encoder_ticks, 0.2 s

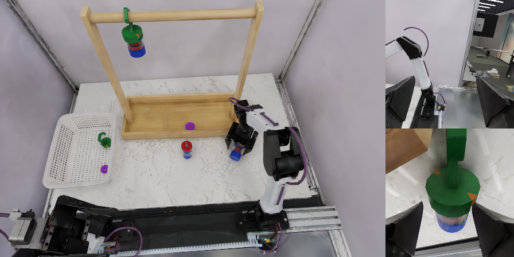R joints 5 110 74 -55 1 36, 311 -250 34, 0 0 -100, -50 -87 0, 70. L joints -18 0 37 23 53 -63, -44 158 441, 5 -85 53, -99 3 14, 86. Camera -105 -36 965, 50 -2 -87, -6 -100 -1
2109,3300,2894,1422,2061,2462,70,1846,2045,2465,2309,2648,1334,86

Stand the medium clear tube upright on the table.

2108,3297,2865,1446,2064,2460,70,1846,2045,2465,2309,2648,1334,86
